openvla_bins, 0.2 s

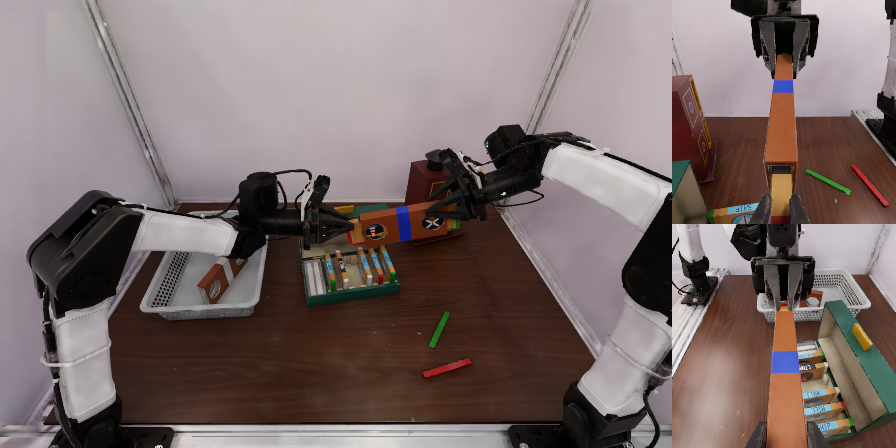R 190 -33 637, -91 32 25, -1 -64 77, 21. L 24 0 662, 100 3 5, 2 64 -77, 12. Camera 659, 0 -77 -63

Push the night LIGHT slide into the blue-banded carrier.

127 128 128 128 128 128 0 129 128 128 128 128 129 0
